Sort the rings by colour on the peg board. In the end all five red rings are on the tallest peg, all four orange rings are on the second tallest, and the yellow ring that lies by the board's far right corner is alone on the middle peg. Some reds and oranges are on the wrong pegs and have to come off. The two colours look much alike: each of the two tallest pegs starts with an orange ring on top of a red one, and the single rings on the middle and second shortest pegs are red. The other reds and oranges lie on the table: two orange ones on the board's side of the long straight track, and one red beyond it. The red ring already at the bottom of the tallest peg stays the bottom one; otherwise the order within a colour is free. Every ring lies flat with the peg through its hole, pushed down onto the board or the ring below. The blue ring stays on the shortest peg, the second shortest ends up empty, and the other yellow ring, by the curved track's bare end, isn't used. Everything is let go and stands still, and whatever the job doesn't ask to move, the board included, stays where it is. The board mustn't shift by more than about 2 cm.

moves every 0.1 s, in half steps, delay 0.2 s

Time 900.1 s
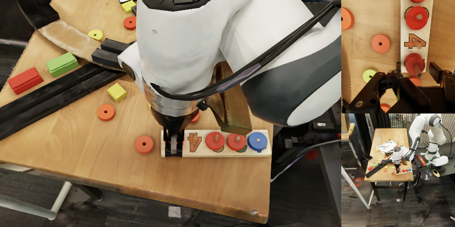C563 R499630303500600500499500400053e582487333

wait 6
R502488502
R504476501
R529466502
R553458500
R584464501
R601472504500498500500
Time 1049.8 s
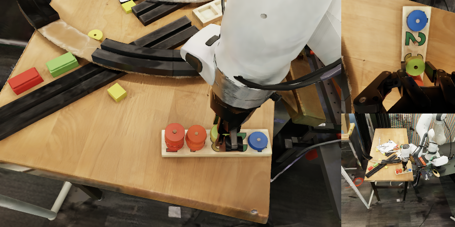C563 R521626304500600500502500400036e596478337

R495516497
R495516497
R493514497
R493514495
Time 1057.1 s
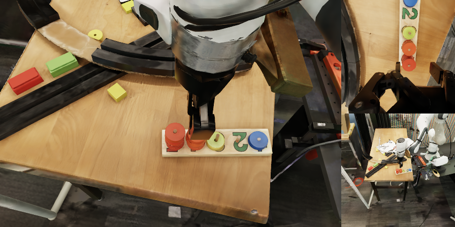C563 R507605303500600500502500400054e602476338

hold
hold
hold
hold
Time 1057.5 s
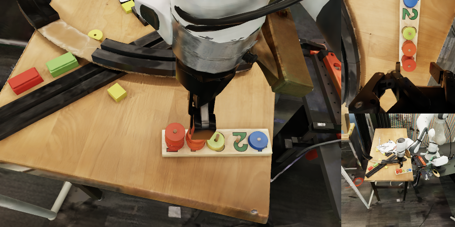C563 R508605303500600500502500400054e602476338

hold
hold
hold
hold
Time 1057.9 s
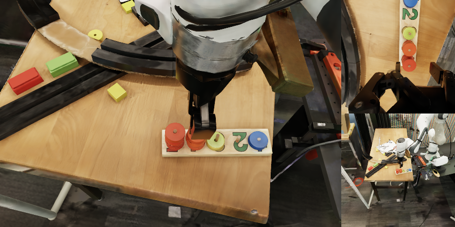C563 R508605303500600500502500400054e602476339

done
